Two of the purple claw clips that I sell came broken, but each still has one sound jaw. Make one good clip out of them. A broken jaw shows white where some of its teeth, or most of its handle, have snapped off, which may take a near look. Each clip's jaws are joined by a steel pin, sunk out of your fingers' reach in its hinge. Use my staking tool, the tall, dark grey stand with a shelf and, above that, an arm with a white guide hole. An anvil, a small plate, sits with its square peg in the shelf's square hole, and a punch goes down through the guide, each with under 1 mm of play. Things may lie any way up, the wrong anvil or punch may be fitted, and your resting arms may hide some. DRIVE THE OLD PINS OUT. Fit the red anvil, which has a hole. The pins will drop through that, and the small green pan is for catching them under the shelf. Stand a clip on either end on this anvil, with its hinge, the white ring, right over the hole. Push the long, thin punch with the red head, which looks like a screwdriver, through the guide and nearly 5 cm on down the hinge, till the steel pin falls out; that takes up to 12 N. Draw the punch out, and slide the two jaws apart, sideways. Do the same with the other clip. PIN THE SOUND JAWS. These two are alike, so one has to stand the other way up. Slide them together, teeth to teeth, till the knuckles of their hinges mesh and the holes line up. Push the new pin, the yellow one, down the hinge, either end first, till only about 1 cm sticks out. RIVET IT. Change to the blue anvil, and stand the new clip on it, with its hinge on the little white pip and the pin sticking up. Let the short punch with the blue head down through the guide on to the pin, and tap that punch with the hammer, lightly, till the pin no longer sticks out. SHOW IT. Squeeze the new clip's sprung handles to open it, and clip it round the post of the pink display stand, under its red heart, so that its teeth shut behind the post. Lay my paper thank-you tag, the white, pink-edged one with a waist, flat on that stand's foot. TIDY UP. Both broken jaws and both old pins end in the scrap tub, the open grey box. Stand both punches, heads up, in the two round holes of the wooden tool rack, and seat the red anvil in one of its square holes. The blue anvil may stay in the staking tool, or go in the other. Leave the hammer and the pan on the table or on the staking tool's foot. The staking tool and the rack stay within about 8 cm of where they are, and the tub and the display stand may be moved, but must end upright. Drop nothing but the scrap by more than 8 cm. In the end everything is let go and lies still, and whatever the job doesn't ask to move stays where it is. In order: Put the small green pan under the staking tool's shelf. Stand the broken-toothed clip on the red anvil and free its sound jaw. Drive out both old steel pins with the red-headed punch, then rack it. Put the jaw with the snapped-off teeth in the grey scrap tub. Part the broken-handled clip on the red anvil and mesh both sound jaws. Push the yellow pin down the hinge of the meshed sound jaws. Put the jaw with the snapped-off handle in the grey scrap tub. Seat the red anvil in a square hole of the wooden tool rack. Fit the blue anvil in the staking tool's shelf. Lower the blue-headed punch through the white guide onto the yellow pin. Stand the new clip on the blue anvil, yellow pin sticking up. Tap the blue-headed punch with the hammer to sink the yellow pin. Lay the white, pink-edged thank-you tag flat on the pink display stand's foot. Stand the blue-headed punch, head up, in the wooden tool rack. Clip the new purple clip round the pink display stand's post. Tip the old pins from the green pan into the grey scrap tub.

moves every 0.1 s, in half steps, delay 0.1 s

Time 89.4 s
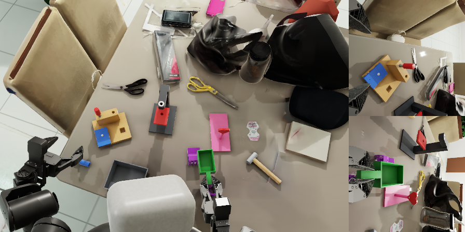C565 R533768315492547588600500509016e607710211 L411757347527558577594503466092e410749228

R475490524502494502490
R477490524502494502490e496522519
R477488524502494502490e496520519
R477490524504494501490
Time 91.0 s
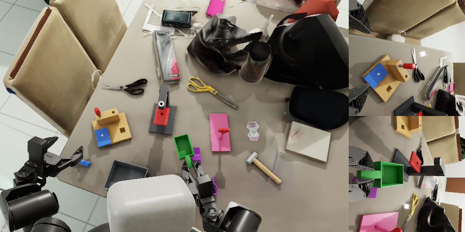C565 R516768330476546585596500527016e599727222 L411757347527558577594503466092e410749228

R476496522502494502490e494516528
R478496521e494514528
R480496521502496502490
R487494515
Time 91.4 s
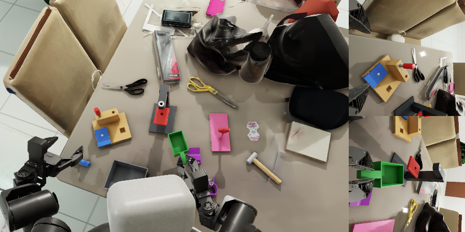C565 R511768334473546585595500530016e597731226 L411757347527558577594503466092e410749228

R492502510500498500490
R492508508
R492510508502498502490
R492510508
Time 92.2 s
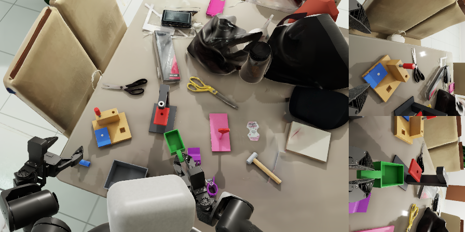C565 R508773337471547584594500533016e594734229 L411757347527558577594503466092e410749228

R495502507
R497502507
R495502507
R495500505
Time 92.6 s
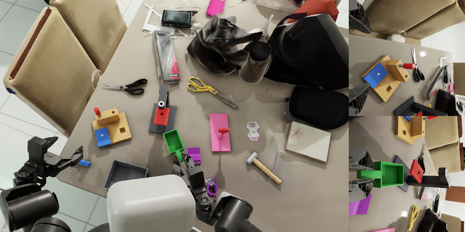C565 R508775337470546583594500534016e594734229 L411757347527558577594503466092e410749228

R495498505
R495498505
R495500507502498502490
R495500507
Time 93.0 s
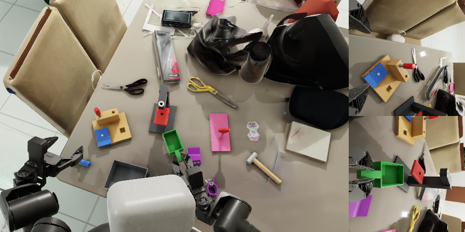C565 R507776338469546583594500534016e593735229 L411757347527558577594503466092e410749228

R497500507
R495500505
R495500505
R495500505
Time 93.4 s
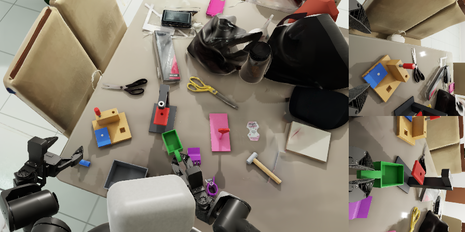C565 R507777338469546583594500534016e593735229 L411757347527558577594503466092e410749228

R497496505
R499494504
R499494504
R499494504
R499494504
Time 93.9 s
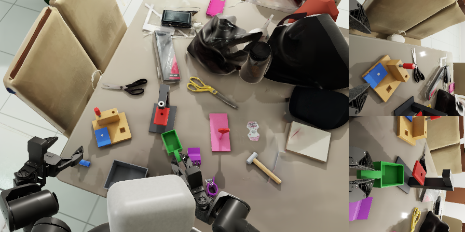C565 R506777338469546583594500534016e592736230 L411757347527558577594503466092e410749228

R498494502
R498496502
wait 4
R496502511500498500490
R493506522
R492512527
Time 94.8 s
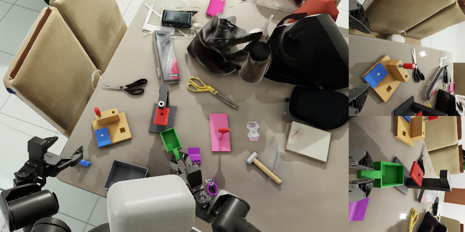C565 R505777341468545584594500535016e591737231 L411757347527558577594503466092e410749228

R489512525
R491512525
R491512525
R491512525500498500490
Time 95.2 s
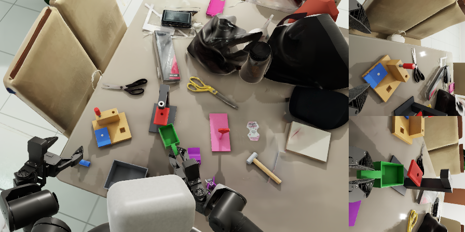C565 R504778346468545584594500535016e588739234 L411757347527558577594503466092e410749228

R494508518
R496506519
R491504523
R492506527
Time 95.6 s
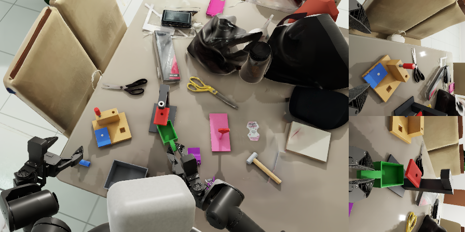C565 R502779350468545583593501536016e586741237 L411757347527558577594503466092e410749228

R492506527
R491506525
R489506525
R490506527
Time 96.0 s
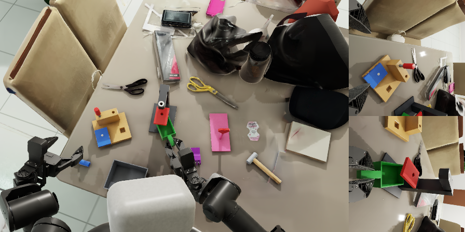C565 R500780355468545583593500536016e583743242 L411757347527558577594503466092e410749228

R494504518
R493508516
R490514521
R491514525
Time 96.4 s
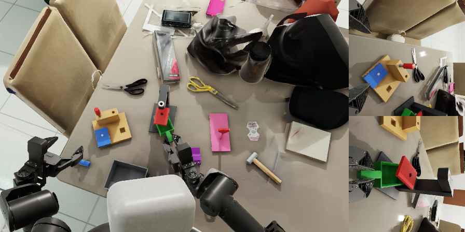C565 R498781360468545583593501536016e580744245 L411757347527558577594503466092e410749228

R492512527
R494510520
R496506509498500500523
R500504502498500500523
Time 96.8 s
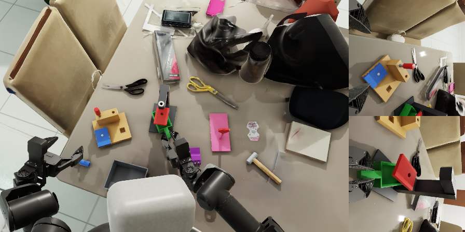C565 R496782364467545583593501536018e577745248 L411757347527558577594503466092e410749228

R502506498498500498520
R501508496498500498508
R502506498
R502506498
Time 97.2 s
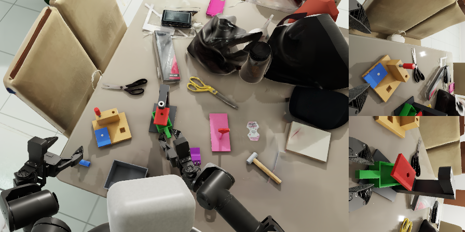C565 R496782365467545583593501536037e577745249 L411757347527558577594503466092e410749228

R502506498
R502504498
R506498488
R508494482
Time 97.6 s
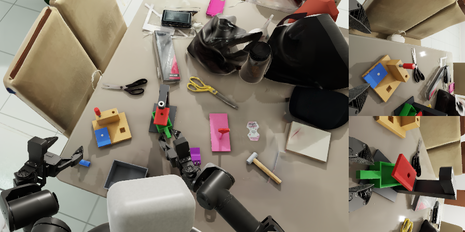C565 R497782364468545583593501536037e578745248 L411757347527558577594503466092e410749228

R508490480
R508492480
R506492482
R505494485
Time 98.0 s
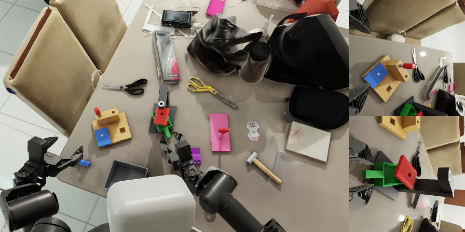C565 R498781360468545583593501536037e580744246 L411757347527558577594503466092e410749228

R505488485500500500479
R508482482500500500479
R508480480500500500484
R508480480500500500494
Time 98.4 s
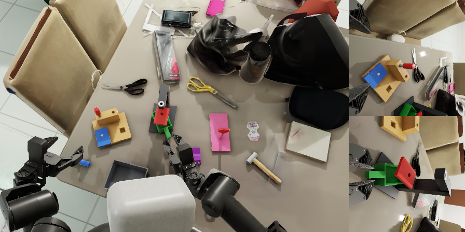C565 R500777357468546583593501536018e582743244 L411757347527558577594503466092e410749228

R507480478
R505486487
R501496494
hold
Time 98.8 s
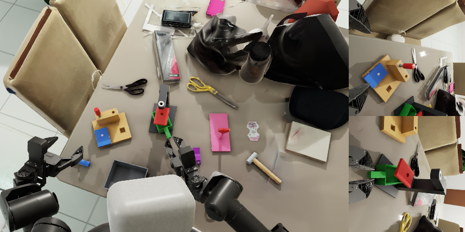C565 R500775354468545583593501536017e584742242 L411757347527558577594503466092e410749228

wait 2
R512482516508502498500e507496505
R540434557527504492500e521484522
R573364602552506484500e540468542
R592290623573508477500e556450557
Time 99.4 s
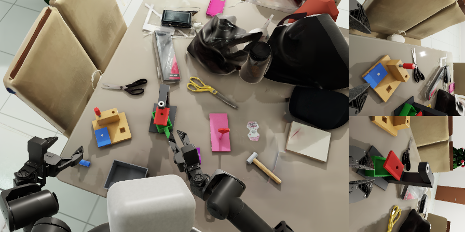C565 R508760365472530591594489532017e589737246 L411757347527558577594503466092e410749228

R591228610588504474500e566432565
R571184570600498469500e572414562
R546176514602494462500e569404552
R515200460597488459500e562400537
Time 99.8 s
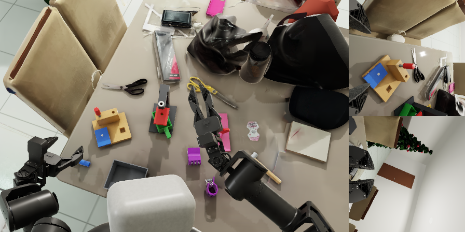C565 R523697379471468590587452511017e602723256 L411757347527558577594503466092e410749228

R490246422587486460500e552402523
R478314411571486461500e542416511
R475376418554488467500e529434502
R486436450530494479500e516460498
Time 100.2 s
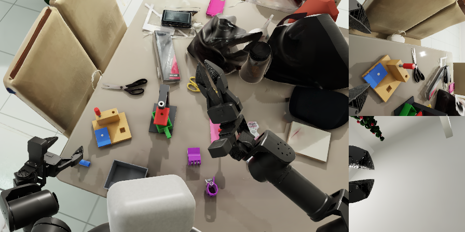C565 R520658363452438562573432489017e611708260 L411757347527558577594503466092e410749228

R496478482510498491500e506484499
R498496498
R498498500
hold
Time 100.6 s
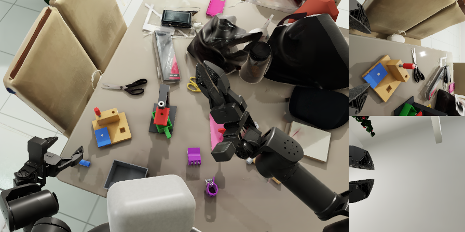C565 R519653358447436556569429484017e613703260 L411757347527558577594503466092e410749228

hold
L505498505500502500500e500500502
L522494515504506499500e503504512
L546488531508514500500e507508521
L571482543510522500500e510510533
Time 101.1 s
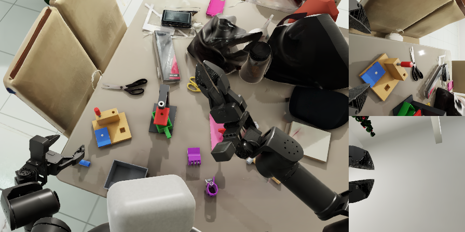C565 R518653358447436556569429484017e613703260 L414756349529556577593504463092e411749230

L596474552515530501500e510512545
L620466559519538504500e512512553
L642462556520542506500e514512562
L663456549523548509500e517510572
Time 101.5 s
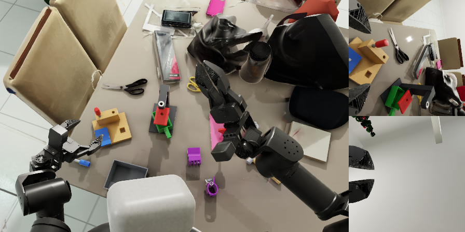C565 R518653358447436556569429484017e613703260 L435750359545548575582511443092e413751239

L681450537525554513500e518506578
L694452521527560518500e519502582
L703456501530564524500e520498586
L703468480531566530500e520492586
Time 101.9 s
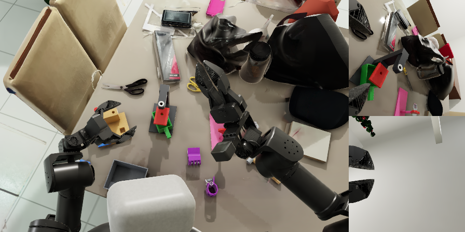C565 R518653359447436556569429484017e613703260 L477739366570542558546536419092e417752257

L697482457533568536500e520486586
L685498439534568541500e520480586
L667520425535566547500e519476582
L643542416537564553500e518472578
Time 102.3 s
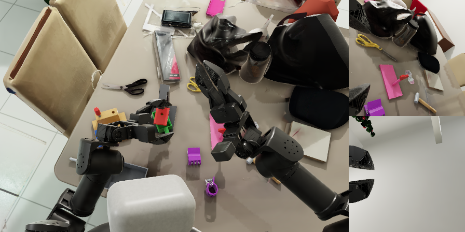C565 R518653359447436556569429484017e613703260 L510738356578551536498560420092e421749272

L612562415538562557500e517468574
L581578422538560559500e514466569
L549590435537556561500e510464563
L519596450537550561500e509464557
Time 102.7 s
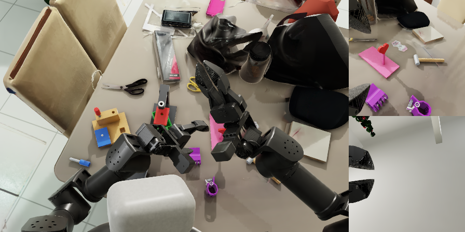C565 R518653359447436556569429484017e613703260 L531751340564574521441565451092e424743286

L497594468536544559500e506464552
L478588483533538556500e504466544
L467576497532532550500e502470536
L463564507526526543500e503474530
